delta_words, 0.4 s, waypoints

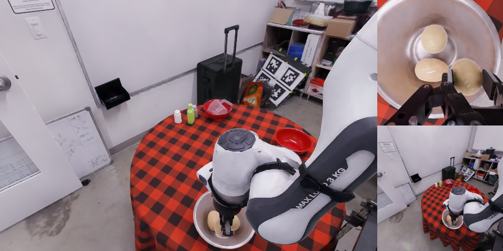R 79 612 283, -1 100 -2, -9 -2 -100, 42. Camera 719, -3 63 78, 100 4 0

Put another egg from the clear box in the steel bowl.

R right 3 down 43 away 7 tipaway 1 ccw 4 tipright 1 close 40
